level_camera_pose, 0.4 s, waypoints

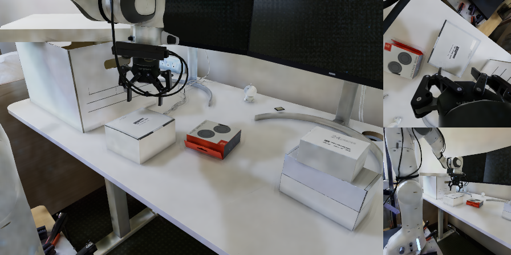R -138 360 815, -9 99 -12, -98 -7 18, 88. Camera 472, 0 48 88, 100 0 0
R466590454491599488402493518088

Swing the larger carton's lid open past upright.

R468590460492599492401493509087
